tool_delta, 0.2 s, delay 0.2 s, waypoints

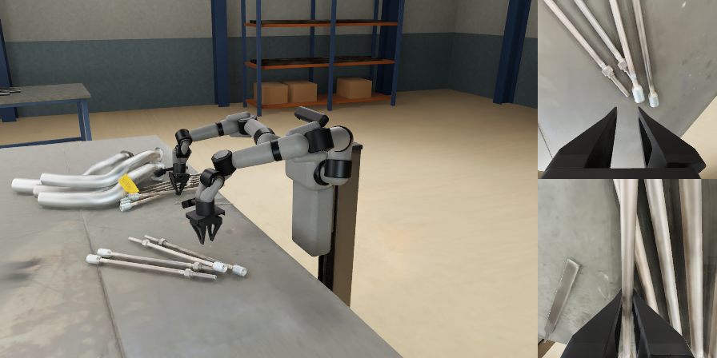R -405 780 1964, -7 98 -21, -49 15 86, 12. L -189 665 1289, -1 100 1, 77 0 63, 31. Base. Camera 795, 0 34 94, 100 0 0

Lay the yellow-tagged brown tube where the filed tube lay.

R504495469500499499488 L500500500500500500501 B500500499
